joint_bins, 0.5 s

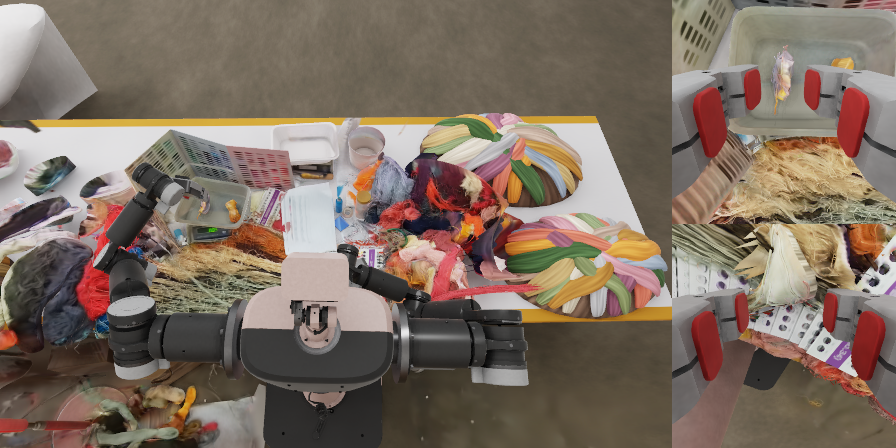R joints -78 123 -164 77 3 -111 -129, 262 -68 64, 0 -1 -100, 43 -90 1, 79. L joints -134 -60 129 -91 -35 91 -27, 580 485 219, 39 2 -92, -13 -99 -7, 46. Camera -170 -33 1473, 46 0 -89, 2 -100 1

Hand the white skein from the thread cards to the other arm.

125 128 130 126 124 131 125 189 128 128 128 128 128 128 128 111
